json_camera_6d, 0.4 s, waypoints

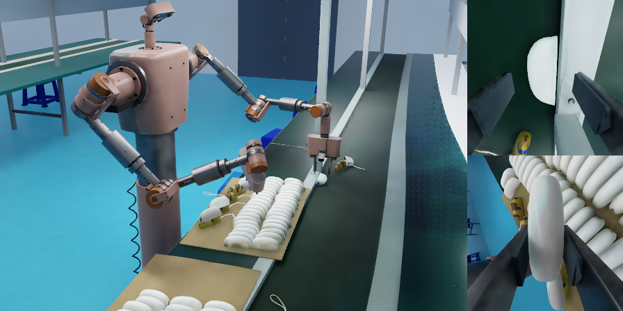R 62 105 1828, -1 47 88, 40 81 -43, 26. L 403 66 2263, 0 94 34, -94 -12 32, 58. Camera 883, 0 -94 -34
{"right": {"position": [0.062, 0.105, 1.828], "rotation": [0.918, -0.347, 0.190, 0.396, 0.813, -0.428], "gripper": 0.026}, "left": {"position": [0.403, 0.066, 2.263], "rotation": [-0.341, 0.323, -0.883, -0.940, -0.116, 0.320], "gripper": 0.058}}

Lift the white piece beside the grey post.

{"right": {"position": [0.062, 0.105, 1.828], "rotation": [0.917, -0.349, 0.193, 0.398, 0.816, -0.419], "gripper": 0.000}, "left": {"position": [0.408, 0.061, 2.275], "rotation": [-0.329, 0.322, -0.888, -0.944, -0.115, 0.308], "gripper": 0.058}}
